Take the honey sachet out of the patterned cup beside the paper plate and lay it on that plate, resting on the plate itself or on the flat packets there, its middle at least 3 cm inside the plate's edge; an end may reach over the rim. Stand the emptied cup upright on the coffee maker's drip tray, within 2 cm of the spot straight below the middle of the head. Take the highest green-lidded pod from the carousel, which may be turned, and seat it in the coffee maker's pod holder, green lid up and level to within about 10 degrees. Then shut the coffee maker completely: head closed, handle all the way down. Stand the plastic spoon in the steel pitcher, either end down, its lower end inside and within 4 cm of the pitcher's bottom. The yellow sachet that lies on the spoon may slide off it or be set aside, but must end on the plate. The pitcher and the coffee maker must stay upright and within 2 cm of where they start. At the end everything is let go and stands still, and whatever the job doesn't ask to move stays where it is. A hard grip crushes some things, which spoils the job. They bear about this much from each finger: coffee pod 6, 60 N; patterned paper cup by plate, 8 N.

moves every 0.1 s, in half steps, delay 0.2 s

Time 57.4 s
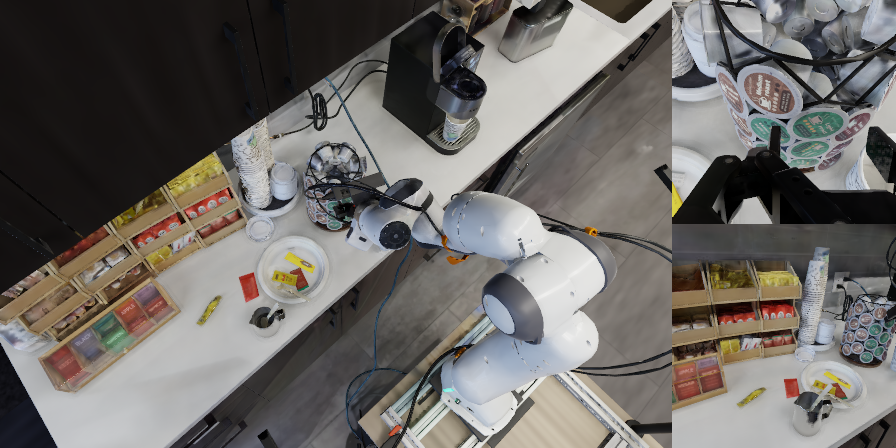C564 R515781410474571566593500536066e589668307

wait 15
R496508509500496500500
R489518518500494500500
R486524525500492500500
R477532534498492500500
R473532533498492501500
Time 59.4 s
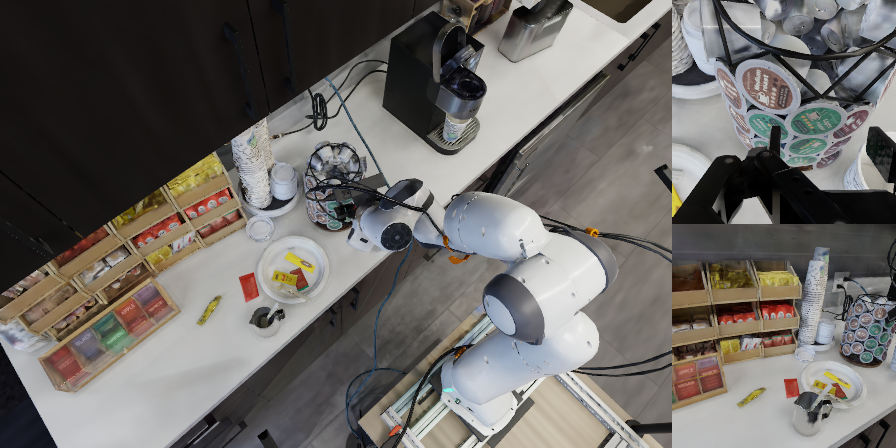C564 R515781410474570566593499538066e589668308

R472532530496492501500
R474526522495494503500
R478520515495494503500
R481514510495496503460
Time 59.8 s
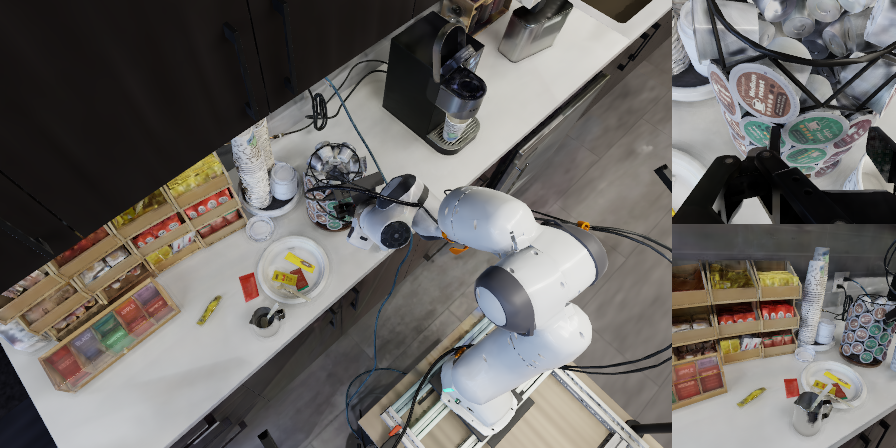C564 R514784413473570566592498539066e587669311

R484512508495496503460
R484510506496496501460
R486510507496496501460
R488510507496496501460
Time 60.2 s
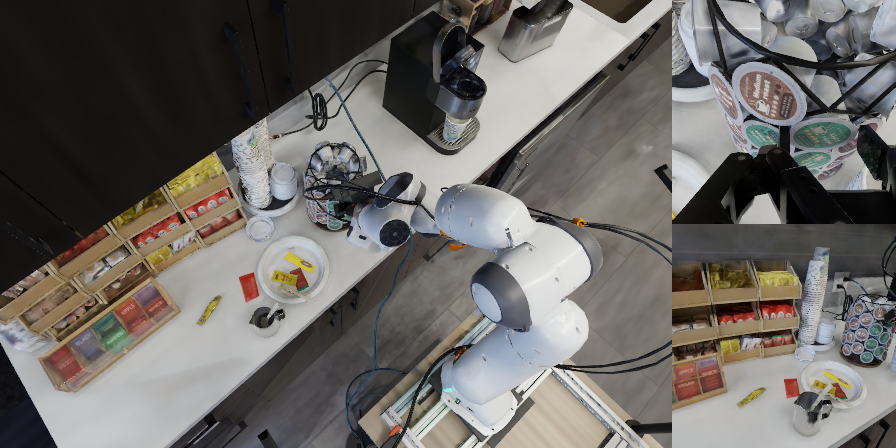C564 R513784413472570566592499540050e586669313

R490508508498498501460
R490508508498498500460
R490508508
R492508506
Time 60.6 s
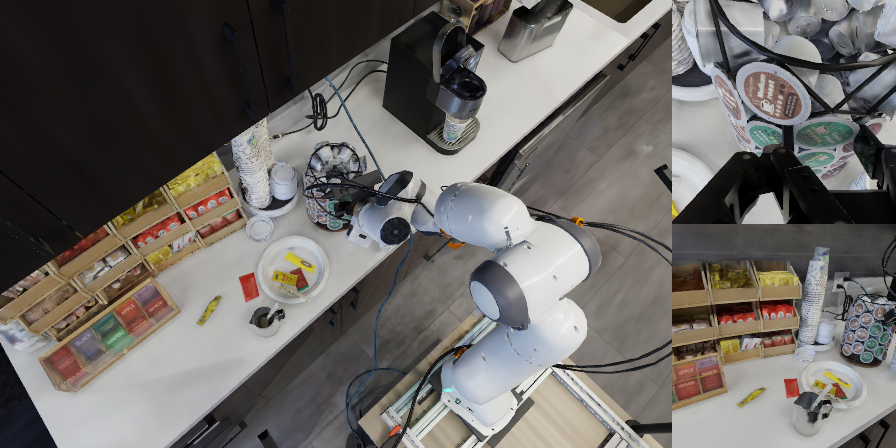C564 R513784414471571565592500540050e586669313

R492508506
R493508504
R499506496
R506502485
R516498469
R524494452
R536488429
R544484412
R542482420
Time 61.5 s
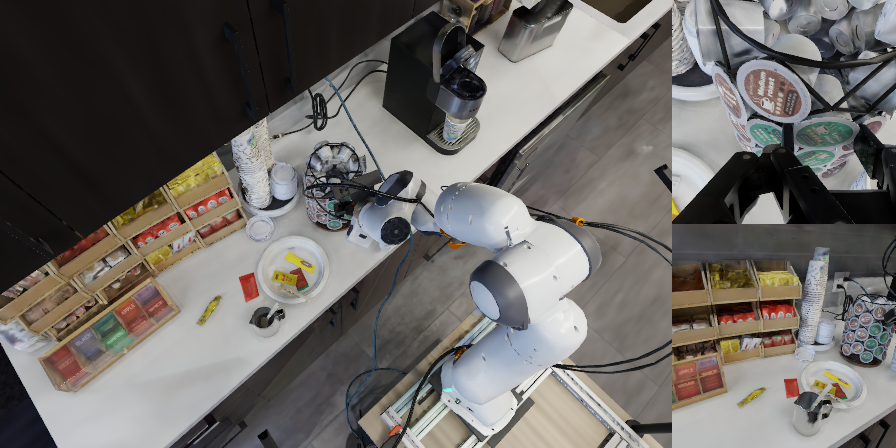C564 R513784412471571564591501540050e587669312

R548450415
R551420410
R547426427
R546446445
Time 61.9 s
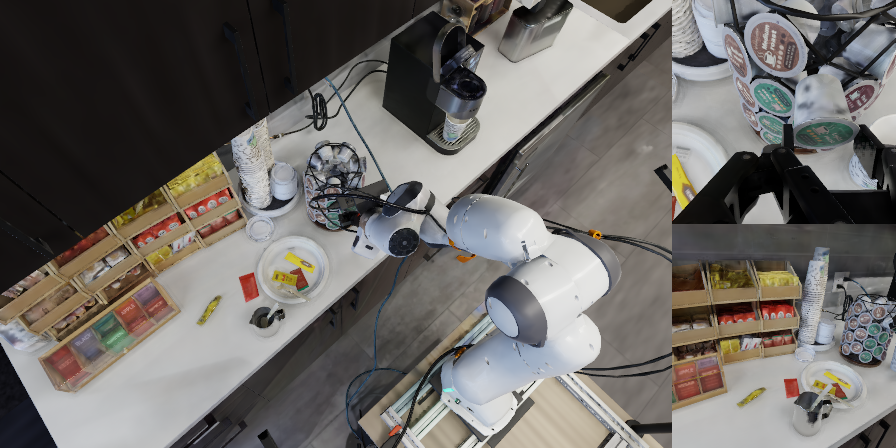C564 R516781402470572563591502541050e592667303

R542474465
R532492477
R524502485
R517502490
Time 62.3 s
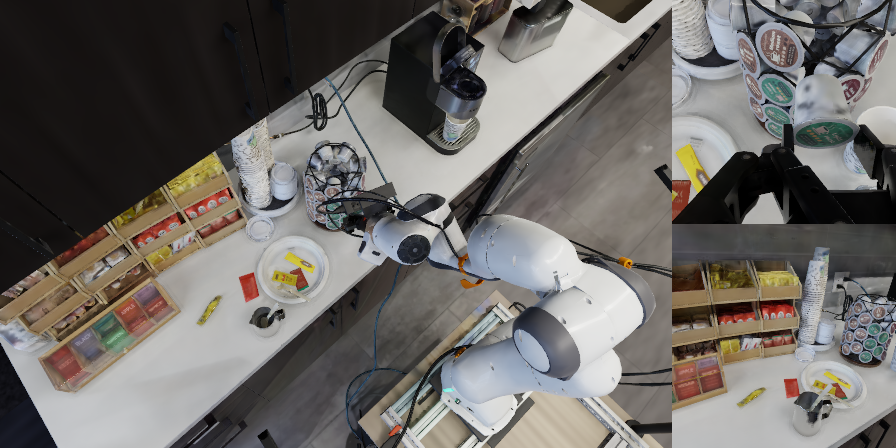C564 R520774396470571564591501541050e599666293

R512498495
R504496499
R501496502
R499498504
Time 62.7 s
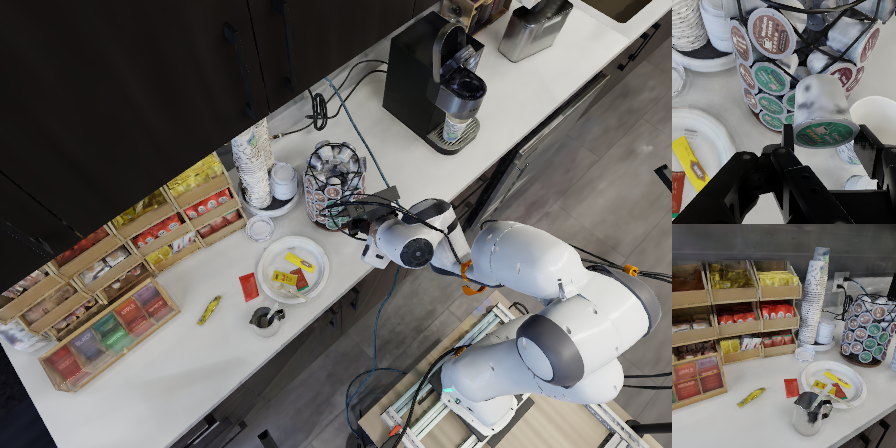C564 R522774395471571564591500541050e600666290

R499500504
hold
hold
hold
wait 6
